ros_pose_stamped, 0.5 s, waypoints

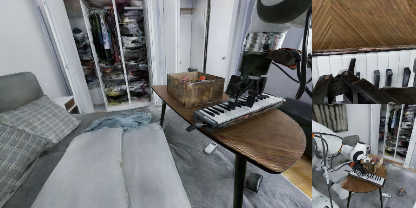R 417 66 57, -2 15 -99, -12 98 15, 87. Camera 129 445 258, 87 -27 -41, -31 -95 -4
pose: {position: {x: 0.4173, y: 0.0662, z: 0.0566}, orientation: {x: 0.062, y: -0.995, z: -0.073, w: 0.005}}
gripper: {position: 0.0873}

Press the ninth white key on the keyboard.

pose: {position: {x: 0.4171, y: 0.0631, z: 0.0517}, orientation: {x: 0.065, y: -0.995, z: -0.071, w: 0.007}}
gripper: {position: 0.0878}
